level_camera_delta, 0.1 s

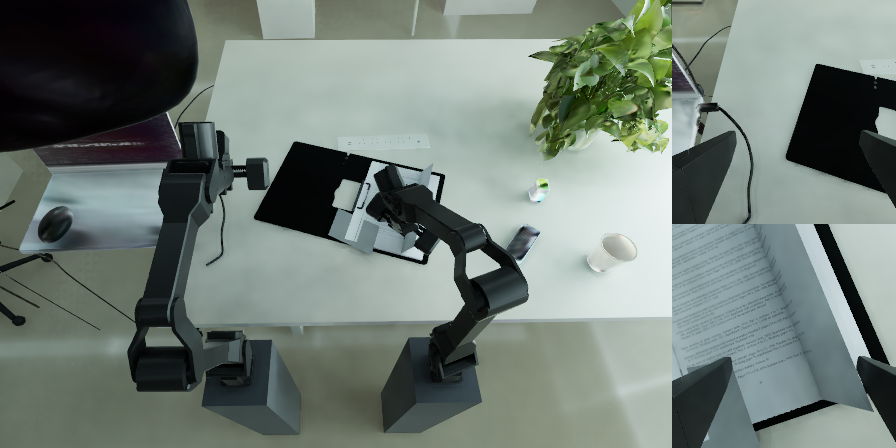R 162 810 521, 17 91 37, 78 10 -62, 86. L -235 600 540, -2 64 77, 100 1 2, 86. Camera 876, -1 83 55, 100 1 0

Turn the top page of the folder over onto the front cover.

R498499495506486506500
